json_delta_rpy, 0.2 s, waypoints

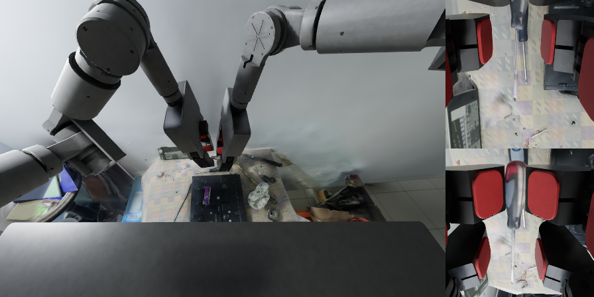R 486 -1 111, 8 15 -98, -99 -6 -9, 3. L 487 48 134, 9 -22 -97, -100 -1 -9, 57. Base. Head 0 52. Camera 139 -1 638, 61 -1 -79, -1 -100 1

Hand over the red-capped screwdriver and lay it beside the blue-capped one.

{"right": {"position": {"x": 0.3, "y": 0.0, "z": 0.1}, "rotation": {"roll": 0.0, "pitch": -0.1, "yaw": 0.0}, "grip": 0.00}, "left": {"position": {"x": -1.6, "y": -0.8, "z": -2.5}, "rotation": {"roll": 0.0, "pitch": 0.2, "yaw": -0.1}, "grip": 0.47}, "head": {"pan": 0.0, "tilt": -0.1}}
